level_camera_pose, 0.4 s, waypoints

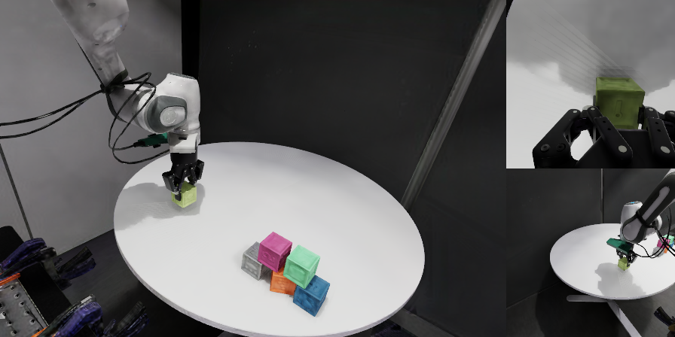R -159 462 691, 0 100 -1, 58 1 81, 49. Camera 517, 5 45 89, 99 -11 0
R460616423500600499558501581049

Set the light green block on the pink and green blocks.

R467586414499600500558500581009
